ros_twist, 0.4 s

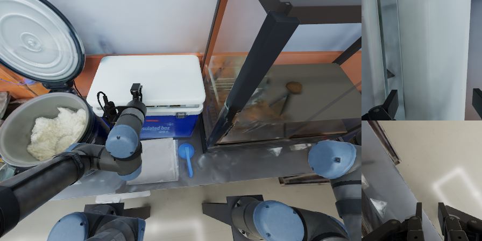R 140 -570 384, -17 -30 -94, -87 50 0, 22. L 472 131 412, 86 0 -51, 51 0 86, 88. Camera 71 -1 942, 47 -5 -88, -5 -100 3

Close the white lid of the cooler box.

right_twist: {linear: {x: 0.000, y: 0.000, z: 0.000}, angular: {x: 0.00, y: 0.00, z: 0.00}}
right_gripper: {position: 0.022}
left_twist: {linear: {x: -0.009, y: 0.000, z: -0.004}, angular: {x: 0.00, y: 0.00, z: 0.00}}
left_gripper: {position: 0.087}
